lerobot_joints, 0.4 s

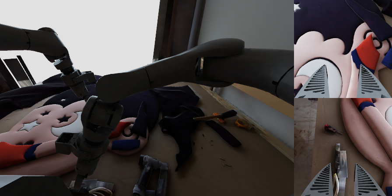R joints 9 3 -101 -104 114 -51 -28, 14 268 85, 3 40 -91, 100 -1 3, 69. L joints -30 54 123 -77 -55 53 -52, 357 350 162, 16 -17 -97, -73 -69 0, 97. Base. Camera -230 23 570, 86 0 -50, 0 -100 0
{"right_j1.pos": 8.6, "right_j2.pos": 2.9, "right_j3.pos": -100.9, "right_j4.pos": -104.1, "right_j5.pos": 114.4, "right_j6.pos": -51.4, "right_j7.pos": -28.2, "right_grip.pos": 57, "left_j1.pos": -29.5, "left_j2.pos": 53.9, "left_j3.pos": 123.3, "left_j4.pos": -77.1, "left_j5.pos": -55.4, "left_j6.pos": 53.1, "left_j7.pos": -52.1, "left_grip.pos": 81, "forward.pos": 0.0, "left.pos": 0.0, "turn_left.pos": 0.0}

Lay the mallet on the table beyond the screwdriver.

{"right_j1.pos": 9.1, "right_j2.pos": -14.5, "right_j3.pos": -98.8, "right_j4.pos": -116.8, "right_j5.pos": 128.8, "right_j6.pos": -47.8, "right_j7.pos": -44.4, "right_grip.pos": 60, "left_j1.pos": -29.5, "left_j2.pos": 53.9, "left_j3.pos": 123.3, "left_j4.pos": -77.1, "left_j5.pos": -55.4, "left_j6.pos": 53.1, "left_j7.pos": -52.1, "left_grip.pos": 82, "forward.pos": 0.0, "left.pos": 0.0, "turn_left.pos": 0.0}
